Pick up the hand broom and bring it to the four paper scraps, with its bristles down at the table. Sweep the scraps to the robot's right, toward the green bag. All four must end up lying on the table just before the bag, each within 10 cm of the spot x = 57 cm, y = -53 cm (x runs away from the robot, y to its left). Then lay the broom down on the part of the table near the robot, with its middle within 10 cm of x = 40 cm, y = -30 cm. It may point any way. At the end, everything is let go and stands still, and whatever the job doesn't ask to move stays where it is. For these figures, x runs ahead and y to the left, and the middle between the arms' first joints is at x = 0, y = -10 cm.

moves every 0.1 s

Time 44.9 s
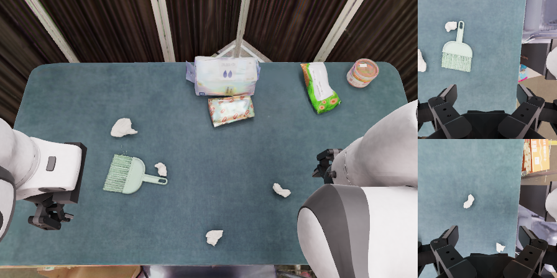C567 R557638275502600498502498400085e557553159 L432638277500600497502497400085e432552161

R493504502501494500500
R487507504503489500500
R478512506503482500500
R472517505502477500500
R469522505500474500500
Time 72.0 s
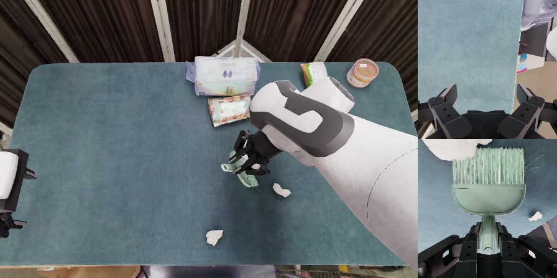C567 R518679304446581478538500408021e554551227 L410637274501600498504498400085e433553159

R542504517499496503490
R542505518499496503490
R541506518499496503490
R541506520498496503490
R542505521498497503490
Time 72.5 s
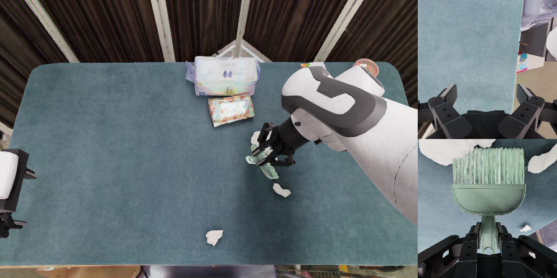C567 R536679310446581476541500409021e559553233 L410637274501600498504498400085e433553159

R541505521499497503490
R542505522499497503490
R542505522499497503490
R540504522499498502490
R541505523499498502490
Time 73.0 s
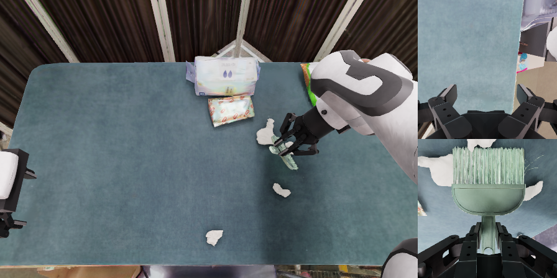C567 R552679317446581476542500409021e563557239 L410637274501600498504498400085e433553159

R542505524499498503490
R540505523499498503490
R541505524499498503490
R542505524499499503490
R539505523499499503490
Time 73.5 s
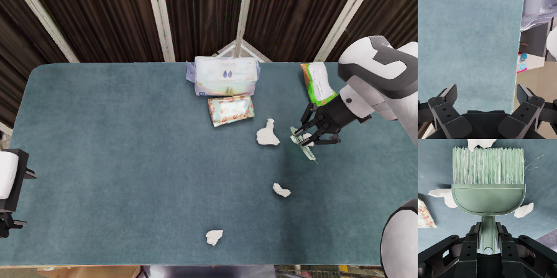C567 R566679325446581476541500409021e567562245 L410637274501600498504498400085e433553159

R539505523499499502490
R539505523
R519492514499498502490
R500479504499497503490
R477467490499497502490
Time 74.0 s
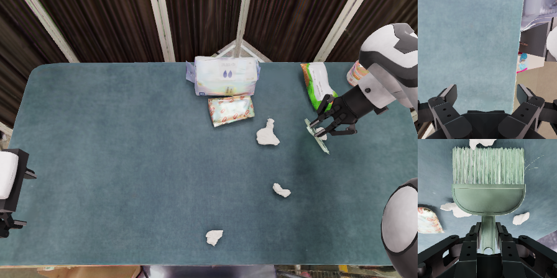C567 R577677331445580476540500408021e571566249 L410637274501600498504498400085e433553159

R463458479499498502490
R455464470500500501490
R452473461
R453484456500503501490
R466494463500503500490
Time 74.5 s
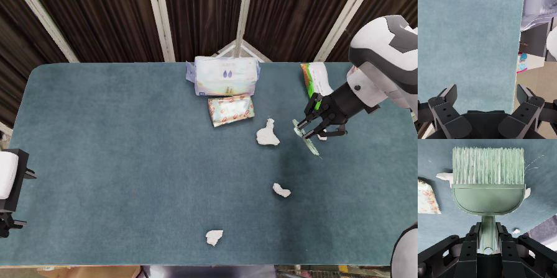C567 R563666324445580475542500409021e566558240 L410637274501600498504498400085e433553159

R467498464500504501490
R465500466500504501490
R460500465500505502490
R465498472501504502490
R462497471501505503490
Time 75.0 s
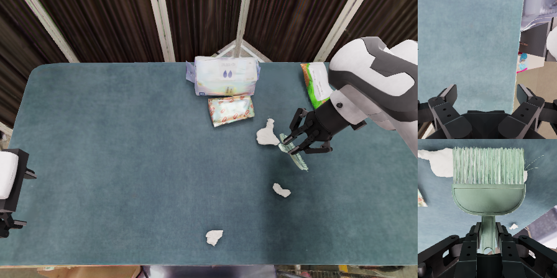C567 R553667313447581474541498409021e563552231 L410637274501600498504498400085e433553159

R460496470502506503490
R456496467502507504490
R463496472501506504490
R462495471501506504490
R461495471501506504490
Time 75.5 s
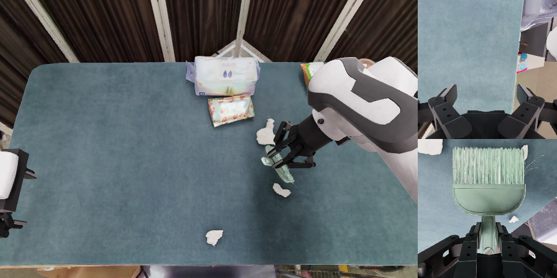C567 R542667304446581475539498408021e560548221 L410637274501600498504498400085e433553159

R457496468502507504490
R463497473501506503490
R462496471501506503490
R461495470501506504490
R457496468501507504490
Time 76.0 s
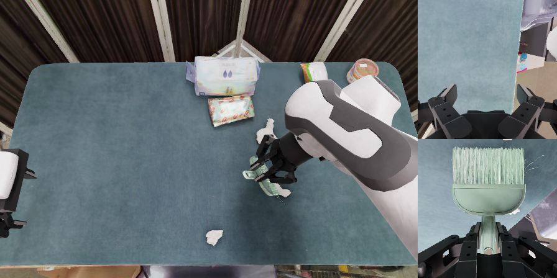C567 R531667296446581477537498407021e558546214 L410637274501600498504498400085e433553159

R465496473501506504490
R464496471501506503490
R462495470501507504490
R458496467501507504490
R466496472501506504490
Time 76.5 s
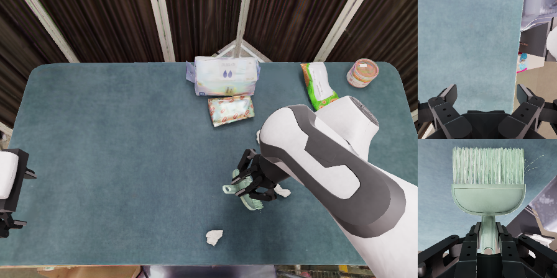C567 R517667286445581478534498406021e556545204 L410637274501600498504498400085e433553159

R465496471501506503490
R464495470501506503490
R459496467501507504490
R466496472501506504490
R466496471501506503490
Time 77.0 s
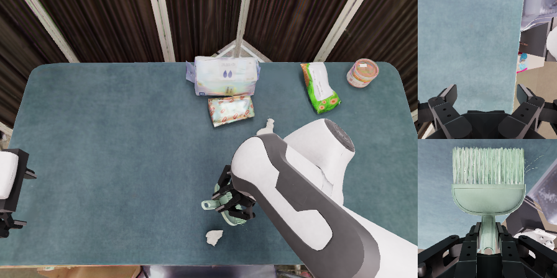C567 R505667276445581480532499405021e554544196 L410637274501600498504498400085e433553159

R466496470501506503490
R462496467501507504490
R469496472501506503490
R468496470500506503490
R467495470500506503490
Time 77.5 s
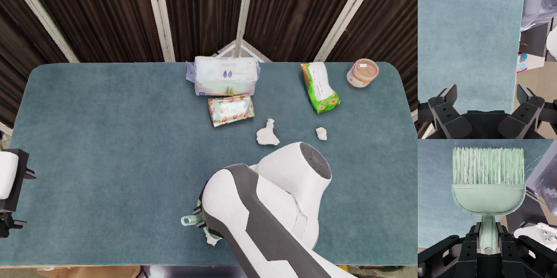C567 R494668267444581482530499404021e554544188 L410637274501600498504498400085e433553159

R464495468500506504490
R470496472500505504490
R473496474500505503490
R478496478500505503490
R480496480500506504490
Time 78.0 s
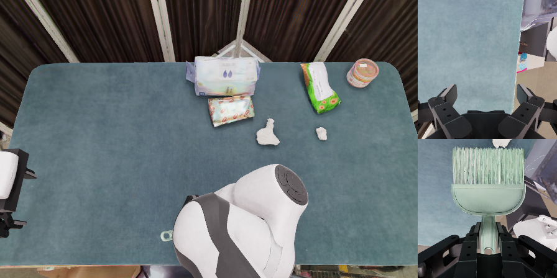C567 R483667259444581484528500404021e555545184 L410637274501600498504498400085e433553159

R482496482500505504490
R485496484500505503490
R487496486499505503490
R488496487499505503490
R489496488499505504490
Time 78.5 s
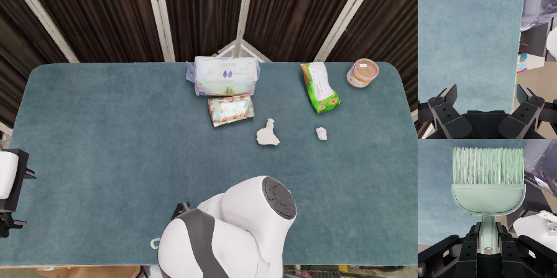C567 R479667256444581484527500404021e555545182 L410637274501600498504498400085e433553159

R490496488499504504490
R490497488500504504490
R492496489500504503490
R495497491500504503490
R497496492499504503490
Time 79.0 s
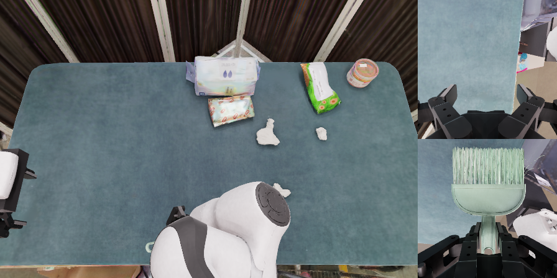C567 R476668254444581485527500404021e555545181 L410637274501600498504498400085e433553159

R498496494499504504490
R498496494499504504490
R498496494499504504490
R499496495500503503490
R499497496
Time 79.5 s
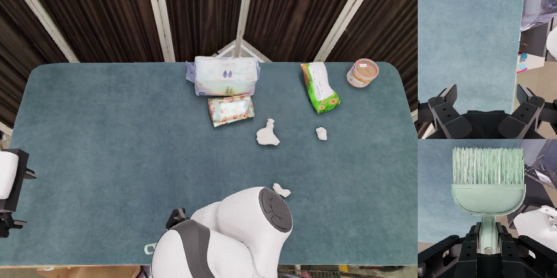C567 R476667253442580486524500403021e556545180 L410637274501600498504498400085e433553159

R500497499
hold
hold
hold
hold
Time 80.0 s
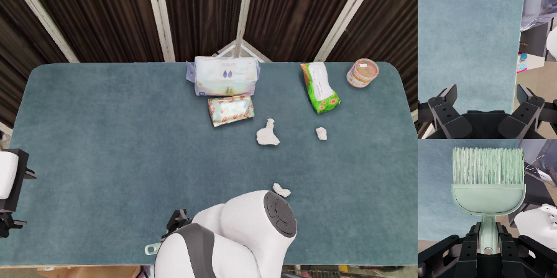C567 R476666253441579487523501403021e557546179 L410637274501600498504498400085e433553159

R499502500
R499502500
R499502500
R499502500
R499502500
R499502500
R501508501499500501490
R503515501498500503490
R506524502498500504490
R509531504498499504490
R508534505498500503490
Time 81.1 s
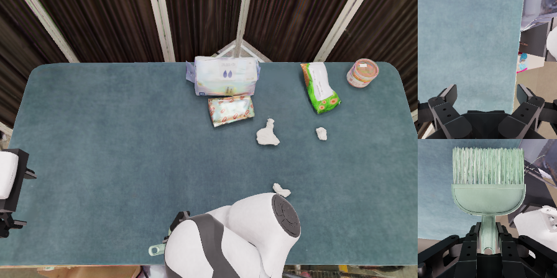C567 R477671252437576486523501403021e555545184 L410637274501600498504498400085e433553159

R506535505498500502490
R517526508498498501490
R529516511499497501490
R539506516500495501490
R547500516500492501490
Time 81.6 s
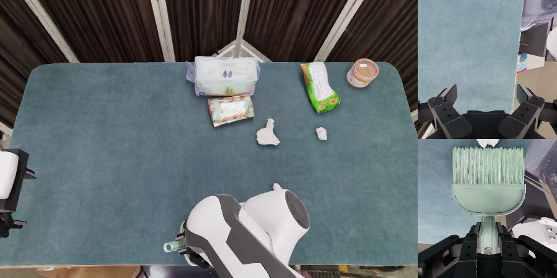C567 R485679254436575484525501403021e553544193 L410637274501600498504498400085e433553159

R549500513500491500490
R550500510499490499490
R551500509499489499490
R550500509499488499490
R550500513500488499490
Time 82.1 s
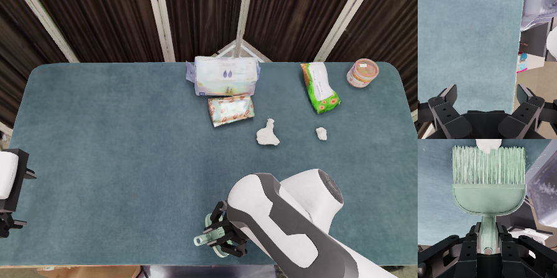C567 R503679258438575477536501407021e555544196 L410637274501600498504498400085e433553159

R550499517499487499490
R548500519499486499490
R548501522498485499490
R548503524498484499490
R548504524497484499490
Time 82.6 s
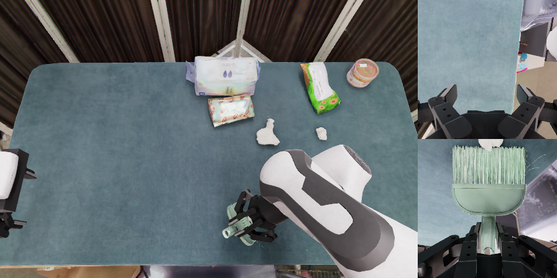C567 R519678264442575469550503414021e557544202 L410637274501600498504498400085e433553159

R549504526497484499490
R549504527497484499490
R549504528497484498490
R548504530497484498490
R548504531497484498490
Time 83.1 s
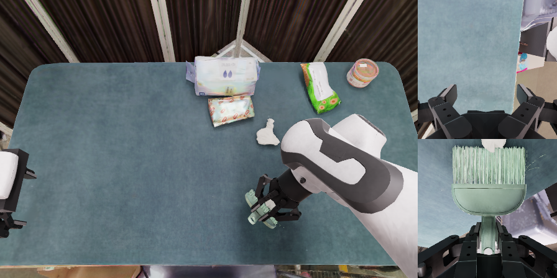C567 R534679273448575460564504423021e558546215 L410637274501600498504498400085e433553159

R547503532497484498490
R547503534497485498490
R546503536497487498490
R545503536496488498490
R544503537496491498490
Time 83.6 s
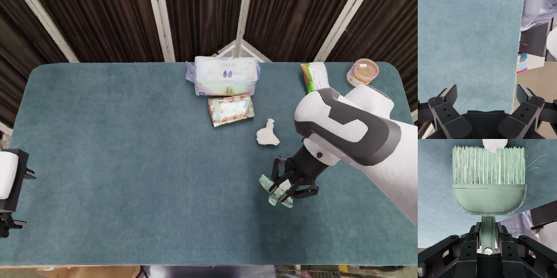C567 R547679286454575453575504433021e560551228 L410637274501600498504498400085e433553159

R544503539496493497490
R543503539497494497490
R543503540497498497490
R543502541497500497490
R543502540497502497490
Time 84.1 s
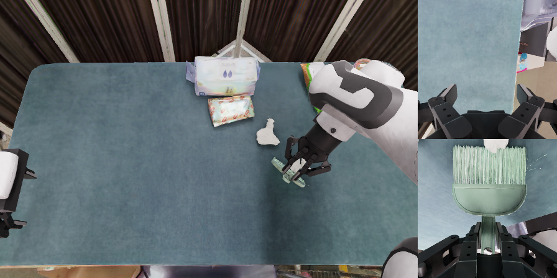C567 R557680300455576453575504434021e563557239 L410637274501600498504498400085e433553159

R544502540496504498490
R543502540496505498490
R541502539496506498490
R540502539496506498490
R539502539496506498490
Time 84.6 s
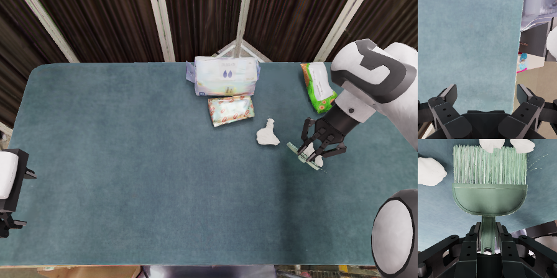C567 R570680314452576455571504430021e567564248 L410637274501600498504498400085e433553159

R523489523496505498490
R508476507497504498490
R492464491499505496490
R481455481501507494490
R474463476506510489490
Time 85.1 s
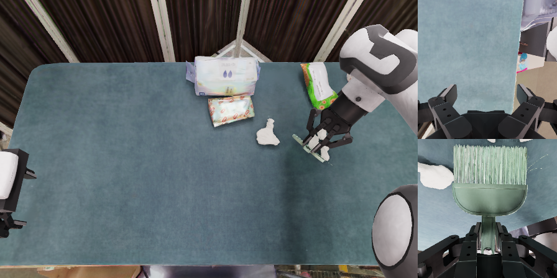C567 R570674317453577457569502428021e567564247 L410637274501600498504498400085e433553159

R470476472510513485490
R469491468512516482490
R469501465512517481490
R470508464512517480490
R472510465512516479490
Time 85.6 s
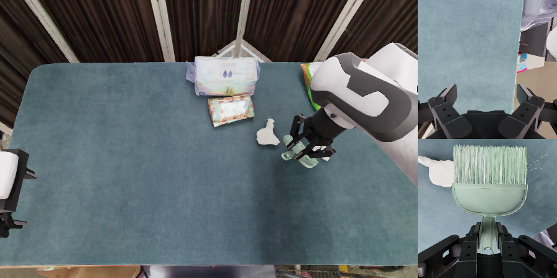C567 R557673311463590478555502417021e560551227 L410637274501600498504498400085e433553159

R474512466511515478490
R476512468511515477490
R477512470510515476490
R478513472510514476490
R478513474510514476490
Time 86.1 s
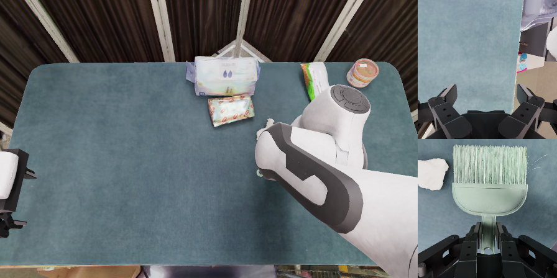C567 R545681302487599494539499408021e556546214 L410637274501600498504498400085e433553159

R477514476510514477490
R478514478509514478490
R481512482508512481490
R486509487507510484490
R494504494506507489490
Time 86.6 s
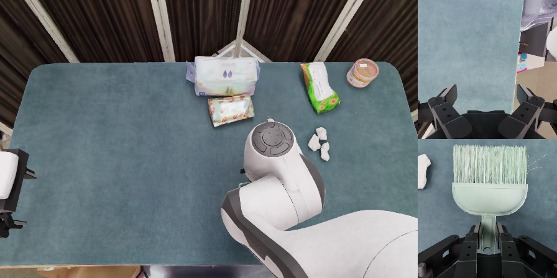C567 R535687294512599501525498403021e552546211 L410637274501600498504498400085e433553159

R496504497505506491490
R498505499504505491490
R497507499503505491490
R496508498502505492490
R496507498502505492490
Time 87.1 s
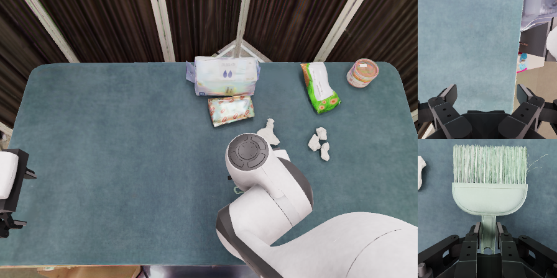C567 R532689292520598503519499402021e551546212 L410637274501600498504498400085e433553159

R497506500502504492490
R497505501502504492490
R497503503502504492490
R499502506502503493490
R500500508502502495490
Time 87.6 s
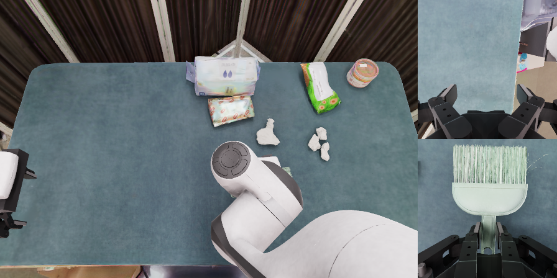C567 R530691289525597503516499401021e550546214 L410637274501600498504498400085e433553159

R502499509502501496490
R503499509502501496490
R504498509502501496490
R504498509502501496490
R503499508502501497490
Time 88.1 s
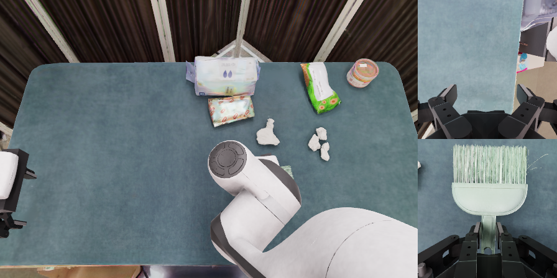C567 R531691290527596504515500401021e550547215 L410637274501600498504498400085e433553159

R501500505
R501501503
hold
hold
R502499500
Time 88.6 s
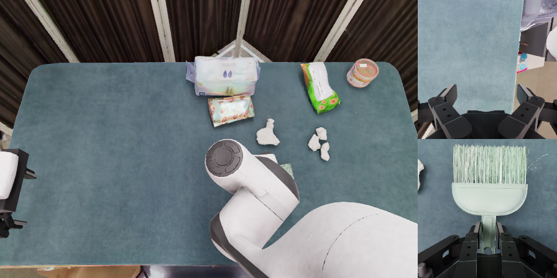C567 R531691292528596504515500401021e549547216 L410637274501600498504498400085e433553159

hold
hold
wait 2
R498494505499498505490
R495488511498497510490
R491481518497496517490
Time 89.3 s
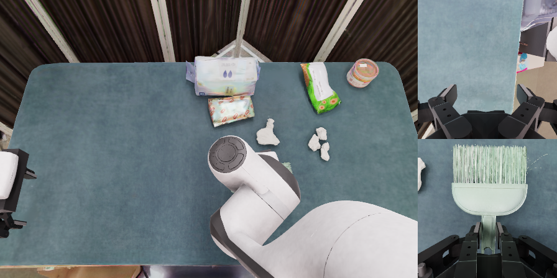C567 R530690293524597503516499401021e550547216 L410637274501600498504498400085e433553159

R489474524496495523490
R489470527496494526490
R490468529497494527490
R490469529497494526490
R488470527495494526490
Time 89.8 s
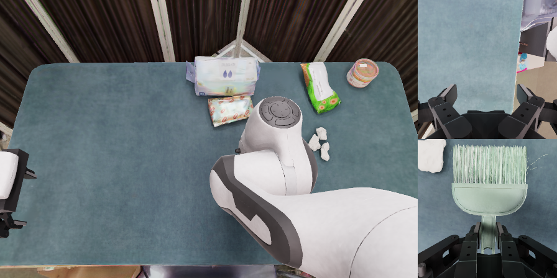C567 R526681303493600497522499403021e552547215 L410637274501600498504498400085e433553159

R486472527494494527490
R485474528494494527490
R484478531494494528490
R484483533493494528490
R483487535492494528490
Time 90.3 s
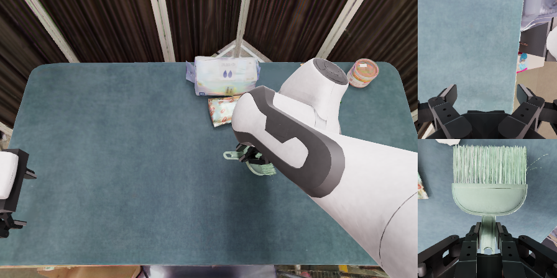C567 R522671311464592487530498405021e554548221 L410637274501600498504498400085e433553159

R483489537492494528490
R485498540492495529490
R487506541493495529490
R494524534496496522490
R499537527498498514490
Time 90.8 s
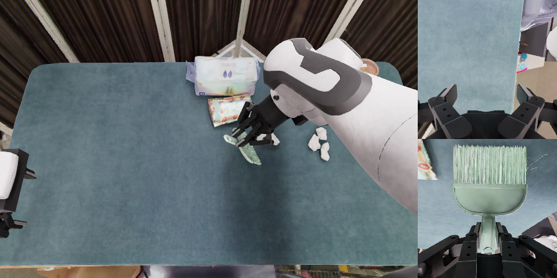C567 R521672321441577474536497407021e558556237 L410637274501600498504498400085e433553159

R499534519500499509490
R506520517501501507490
R516505520503502506490
R531498525504505504490
R540497527504507504490
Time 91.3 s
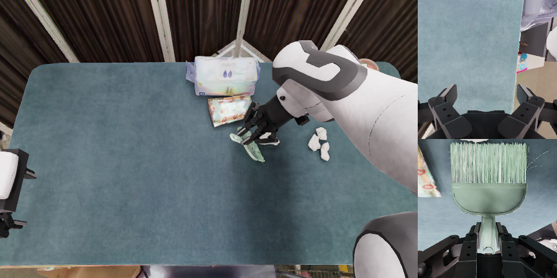C567 R527680326438574474535497406021e561562246 L410637274501600498504498400085e433553159

R537498523503506504490
R537499521503506504490
R536499521502506504490
R533500519502505504490
R536499519503504503490
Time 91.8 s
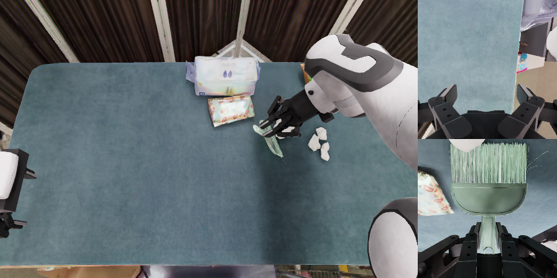C567 R543680332436574480526497404021e566564248 L410637274501600498504498400085e433553159

R539500519503504503490
R537499517503503503490
R539499517503506503490
R541500518503508502490
R534500516503508502490
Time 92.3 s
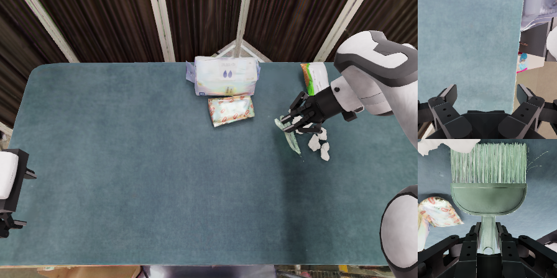C567 R559680336434574486518497402021e571566250 L410637274501600498504498400085e433553159

R529499515503510503490
R525498514502511503490
R507486513502509503490
R492475511502507503490
R474464505503505500490
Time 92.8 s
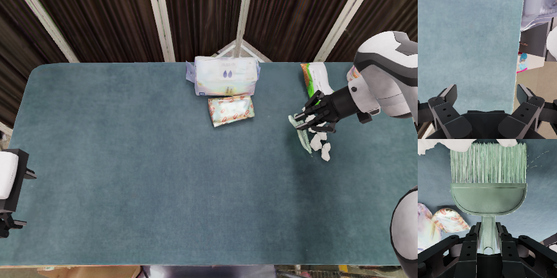C567 R567679338434574491510497401021e573566248 L410637274501600498504498400085e433553159

R461455497503504497490
R457464482504504491490
R459478468505505485490
R471490466504504486490
R475500458503504484490
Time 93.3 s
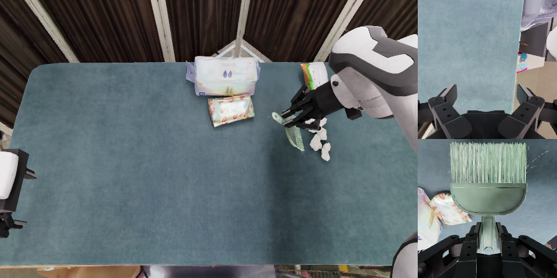C567 R554671334443582495507498400021e565557239 L410637274501600498504498400085e433553159

R479505456503504482490
R485505464503504484490
R481505461503503483490
R479505459503503482490
R483503466503503485490
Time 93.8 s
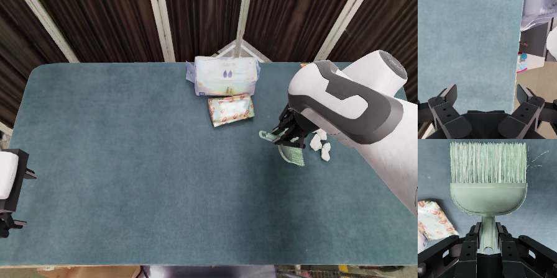C567 R548674324460592496503497400021e559551228 L410637274501600498504498400085e433553159

R481505463503503484490
R481507460503504483490
R485505466503503485490
R482506464503503485490
R484506465503503486490
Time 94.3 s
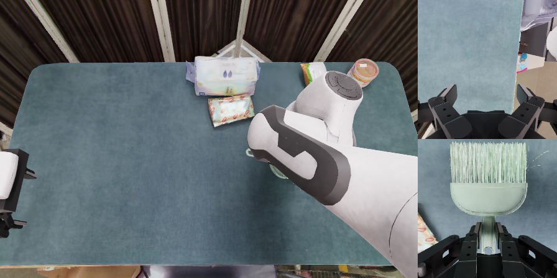C567 R540679312482598497500497400021e555548220 L410637274501600498504498400085e433553159

R485506467504503486490
R489503475504502491490
R491502478503502492490
R494500481503502493490
R495500482503502493490
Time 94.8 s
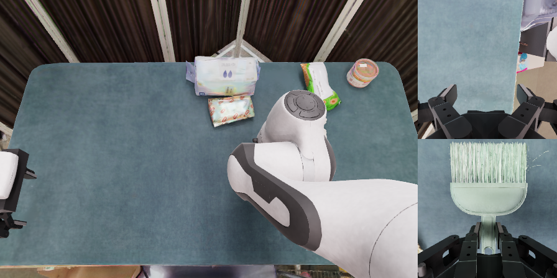C567 R536683305496600497497497400021e553547216 L410637274501600498504498400085e433553159

R493500483503502495490
R493500484503501496490
R494499486503501496490
R495499486503501496490
R495499487503501496490
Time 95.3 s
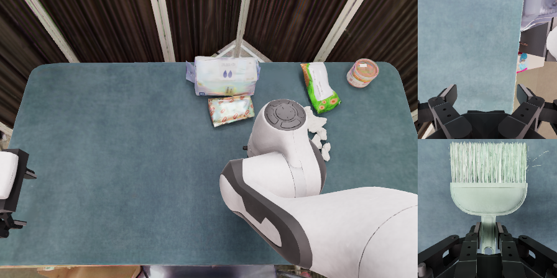C567 R533684301502600497496498400021e552547215 L410637274501600498504498400085e433553159

R495498487503501497490
R496497489503501498490
R498496491
R499495493
R500495494
